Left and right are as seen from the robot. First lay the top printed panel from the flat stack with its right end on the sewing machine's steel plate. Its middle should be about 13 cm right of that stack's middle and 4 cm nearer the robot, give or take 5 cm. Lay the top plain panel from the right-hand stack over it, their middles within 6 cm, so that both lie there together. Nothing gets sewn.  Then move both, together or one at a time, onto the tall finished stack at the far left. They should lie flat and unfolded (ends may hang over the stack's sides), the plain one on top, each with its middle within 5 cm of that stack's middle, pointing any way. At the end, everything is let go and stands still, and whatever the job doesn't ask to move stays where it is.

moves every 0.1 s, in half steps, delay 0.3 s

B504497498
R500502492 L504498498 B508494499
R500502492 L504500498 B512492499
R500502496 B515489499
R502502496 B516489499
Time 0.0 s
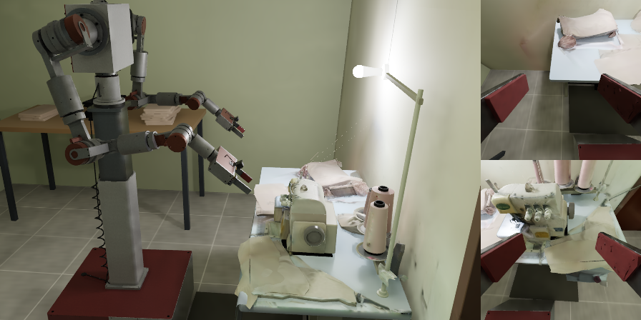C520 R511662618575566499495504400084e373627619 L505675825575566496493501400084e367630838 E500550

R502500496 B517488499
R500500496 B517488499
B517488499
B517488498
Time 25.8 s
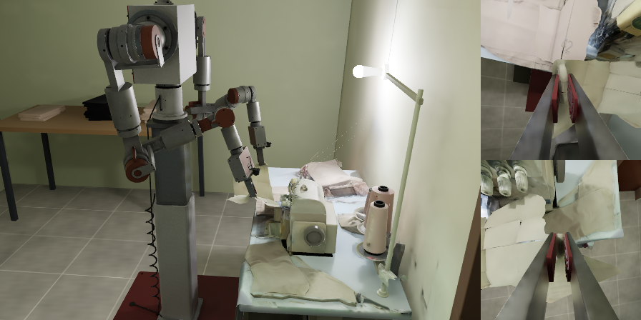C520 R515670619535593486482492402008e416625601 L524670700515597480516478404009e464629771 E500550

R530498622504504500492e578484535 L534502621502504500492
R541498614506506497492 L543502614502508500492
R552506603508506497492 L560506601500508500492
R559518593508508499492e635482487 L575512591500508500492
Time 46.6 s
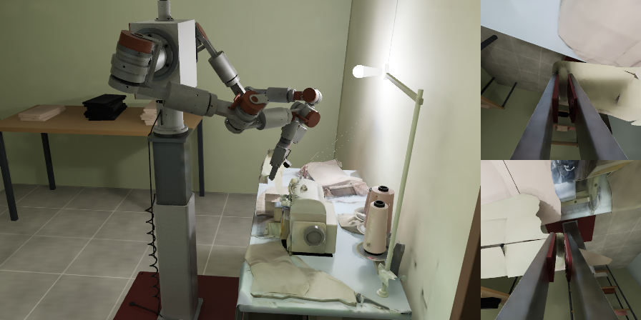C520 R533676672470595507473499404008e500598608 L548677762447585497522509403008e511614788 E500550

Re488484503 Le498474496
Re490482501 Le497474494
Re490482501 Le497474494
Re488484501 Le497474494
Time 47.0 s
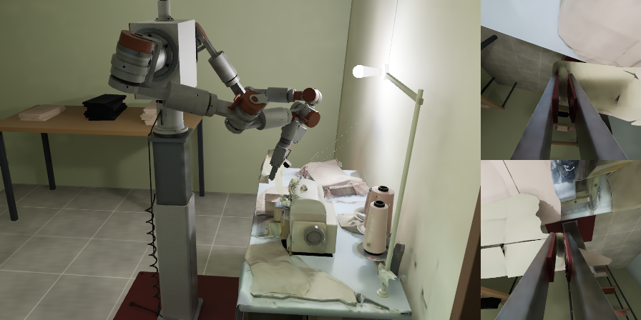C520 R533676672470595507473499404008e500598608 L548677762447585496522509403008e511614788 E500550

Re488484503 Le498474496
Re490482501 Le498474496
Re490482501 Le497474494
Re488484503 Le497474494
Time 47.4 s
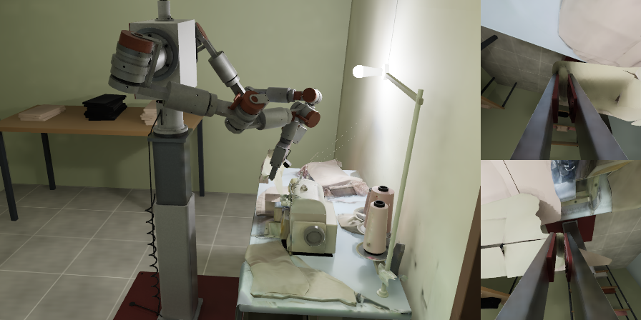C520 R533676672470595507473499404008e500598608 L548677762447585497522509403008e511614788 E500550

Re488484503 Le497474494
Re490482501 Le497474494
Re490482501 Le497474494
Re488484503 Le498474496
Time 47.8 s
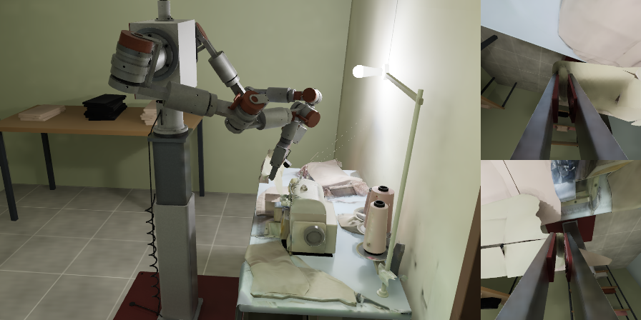C520 R533676672470595507473499404008e500598608 L548677762447585497522509403008e511614788 E500550

Re488484503 Le498474496
Re490482501 Le497474494
Re490482501 Le497474494
Re490482501 Le497474494
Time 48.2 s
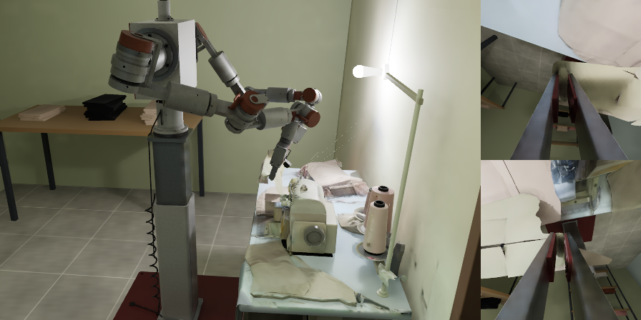C520 R533676672470595507473499404008e500598608 L548677762447585496522509403008e511614788 E500550

Re488484503 Le498474496
Re488484503 Le498474496
Re490482501 Le497474494
Re490482501 Le497474494
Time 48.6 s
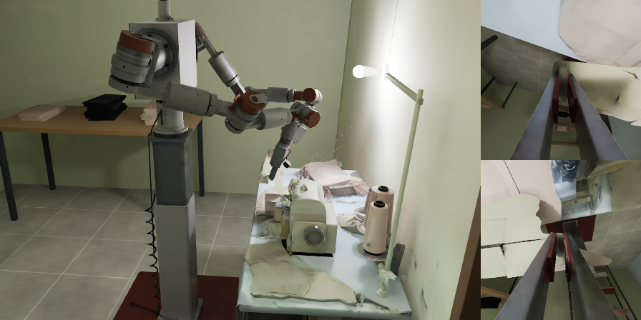C520 R533676672470595507473499404008e500598608 L548677762447585497522509403008e511614788 E500550

Re488484503 Le497474494
Re488484501 Le498474496
Re490482501 Le498474496
Re490482501 Le497474494
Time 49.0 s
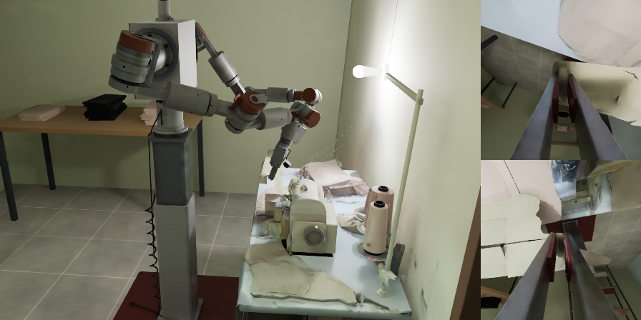C520 R533676672470595507473499404008e500598608 L548677762447585497522510403008e511614788 E500550

Re488484503 Le497474494
Re488484503 Le497474494
Re490482501 Le497474494
Re490482501 Le497474494
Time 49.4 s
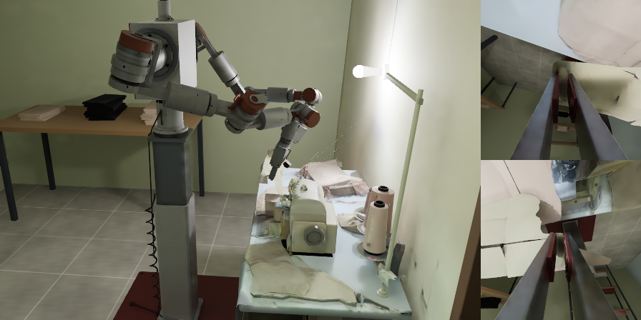C520 R533676672470595507473499404008e500598608 L548677762447585497522509403008e511614788 E500550

Re488484503 Le498474496
Re488484501 Le498474496
Re490482501 Le497474494
Re490482501 Le497474494
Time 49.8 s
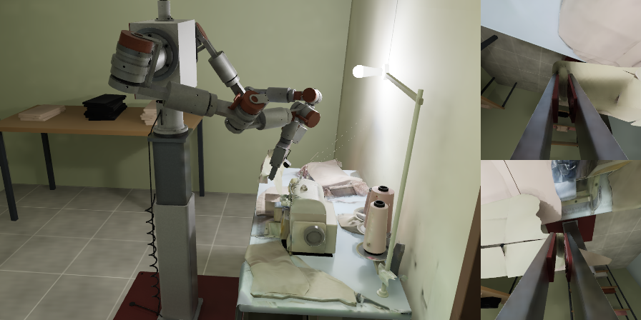C520 R533676672470595507473499404008e500598608 L548677762447585497522509403008e511614788 E500550

Re488484501 Le497474494
Re488484503 Le498474496
Re490482501 Le498474496
Re490482501 Le497474494
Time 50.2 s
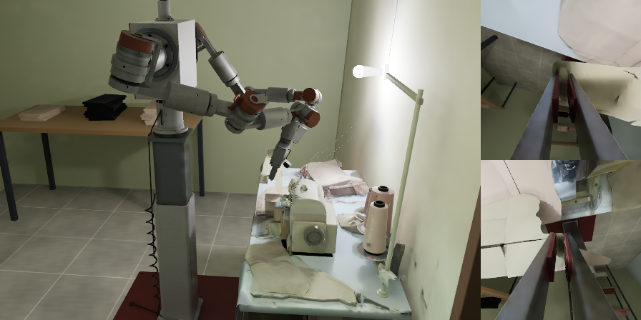C520 R533676672470595507473499404008e500598608 L548677762447585497522510403008e511614788 E500550

Re488484503 Le497474494
Re488484503 Le497474494
Re490482501 Le497474494
Re490482501 Le497474494
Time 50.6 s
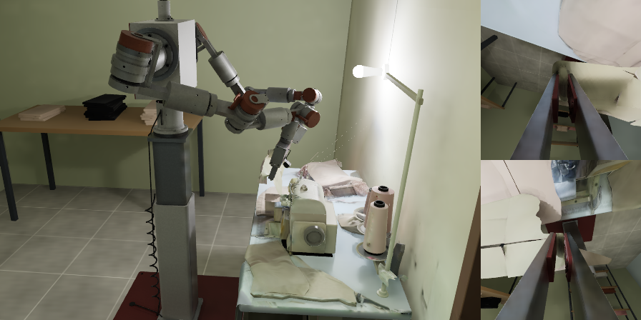C520 R533676672470595507473499404008e500598608 L548677762447585497522509403008e511614788 E500550

Re490484501 Le498474496
Re488484503 Le498474496
Re488484503 Le497474494
R500500500497500494492 L502500500499500494492
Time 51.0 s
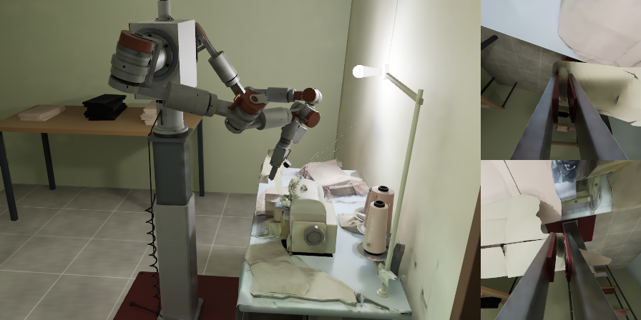C520 R533676672470595507473499404008e500598608 L548677762447585497522510403008e511614788 E500550

R502500500497500488492 L504498500497500488492
R504498500496500476492 L504498500496500476492
R506496499495500466492 L504498500495500466492
R506496495494500456492e461562472 L502498500492500457492
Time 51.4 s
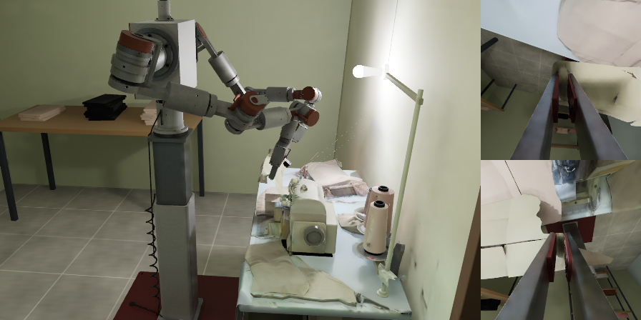C520 R533676672473596506473499404008e499599606 L549676761450587496522508403008e509616789 E500550

R508496497491500449492e450568483 L504496500491500449492
R508496497491500449492 L504496504491500449492
R508494497491500449492 L504496502491500449492
R508494497491500455492e452548499 L502498502494500456492
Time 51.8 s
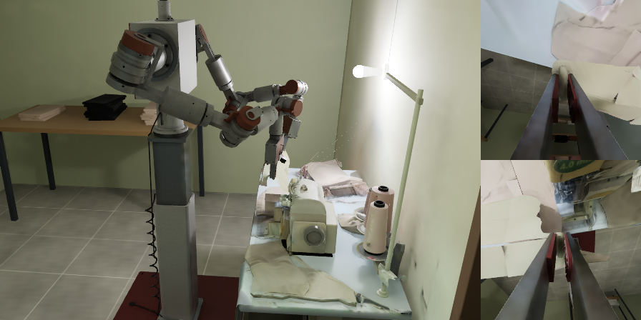C520 R534675671501600501473502404008e495609600 L551675761477597491522496403008e496623797 E500550

R506494499494498460492e442550508 L500498502494500464492
R502496502497500474492 L498500500495500474492
R502498500496500484492 L498500500496500484492e453516497
R502498500499500492492e478514506 L498502500499500494492e477512490
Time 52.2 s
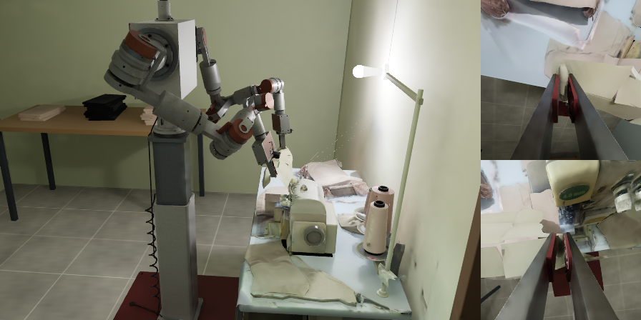C520 R536673671537593495474505403008e487618598 L553673761513598485519483403008e476630805 E500550

Re480514506
hold
hold
hold
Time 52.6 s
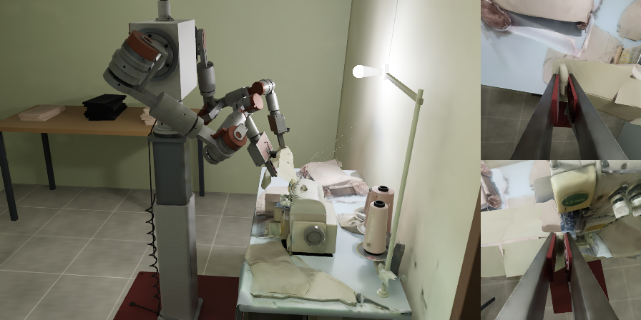C520 R536673672547588494476507403008e482622599 L552673761523596483517479404008e467633806 E500550

hold
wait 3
R502500500497500494492 L502500500497500494492
R504500500497500488492 L502500500497500488492
R504500500496500476492e450514505 L504502500496500476492
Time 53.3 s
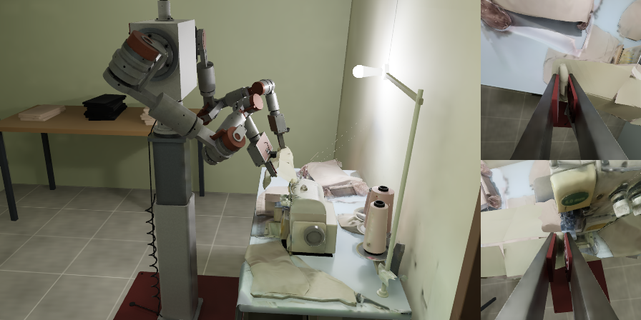C520 R536673672547588495475507403008e480623599 L552673761523596483517479404008e466633806 E500550

R506500499495500466492e432524507 L532484499495500466492
R498500500496500482492 L498498498496498480492e431560147
R498500500497500486492 L482510498496498484492e466546017
R504502496494500476492e452530505 L464526483489492485492e495480052
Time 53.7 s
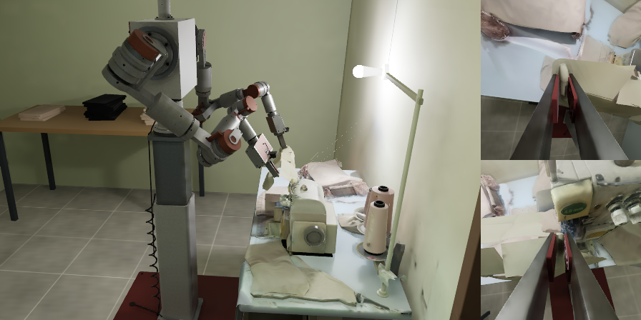C520 R539673671559581492476508403008e476625599 L555673761536591480513474404008e458635798 E500550

R502502496494500484492e443524511 L461526474491494491492e498452225
R494508497496502496492 L474518476494496497492e495468386
R500500500494502501492 L496502480502496502492
R504500498493504507492e473496533 L502500484509496505492
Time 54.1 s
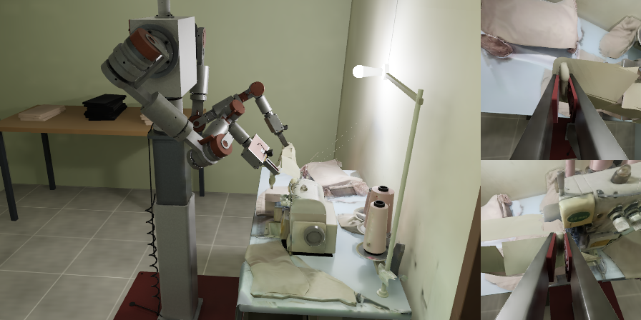C520 R539672673570571491478510403008e467627601 L556672762550584479509472404008e450639746 E500550

R504498500489506509492e470490547 L504498478513496507492
R500500502487508511492 L502500476515496509492e492506517
R504498504487506509492 L500500476515498509492e500510516
R506496499493500507492e609466485 L500500478515498509492
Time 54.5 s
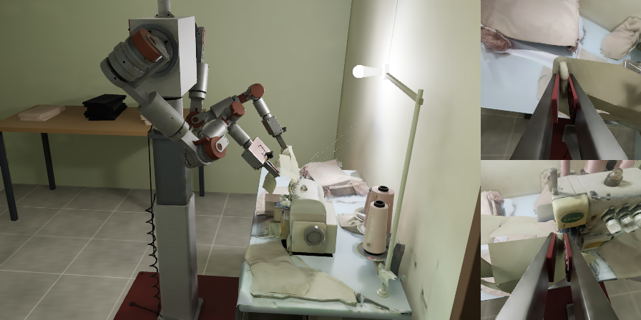C520 R539673671568571484475503403008e464627605 L555673759550585484514474404009e449636734 E500550

R513494493494498503492e544492494 L503502488508498503492
Le505514512
Le504516516
Le508512503
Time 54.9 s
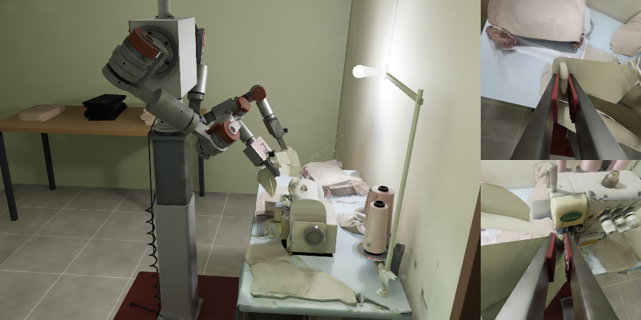C520 R540672671564574478473494404008e475621608 L555673754545589494518485403008e449637736 E500550

Le508510497
Le508510497
R500506500502500504492 L500504500500500504492
R500510500503500510492 L502508500
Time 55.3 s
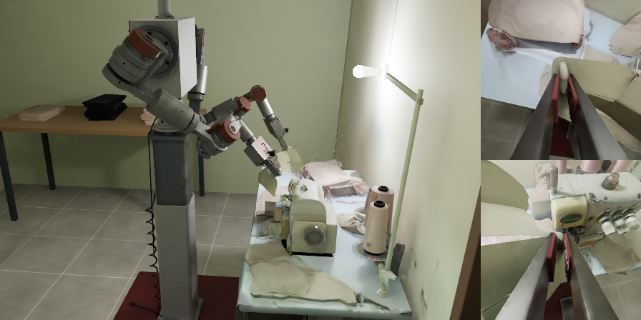C520 R540672671564574478473494404008e475620608 L555672754545589495518486403008e449638737 E500550

R500518500506502520492e479508510 L504516500503502508492e515514553
R502524500509502527492e477508512 L504522502503502514492e527518572
R498532500511502533492 L507526505506504518492
R500534502514502539492 L508530503506504518492
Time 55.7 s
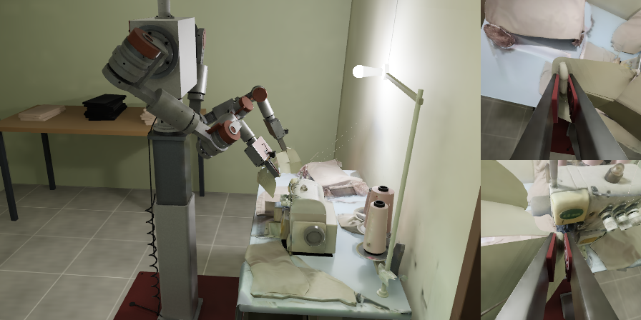C520 R540674671559578479474494404008e475620608 L555674754542591495518486403008e451638738 E500550

R502532500511502535492 L508526501506502516492e539504552
R502526500509502531492 L508524501503502514492e536506563
R500518500506500522492 L506516503503504510492
R500510502505500512492 L504510502503500506492
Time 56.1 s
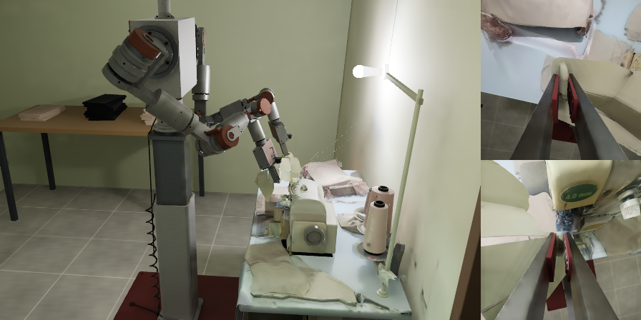C520 R540681671536592485474495404008e475619610 L556680754530595497517492402008e458639747 E500550

R500506500503502506492 L502504500e508502525
Re512496495 Le503504526
Re509498493
hold
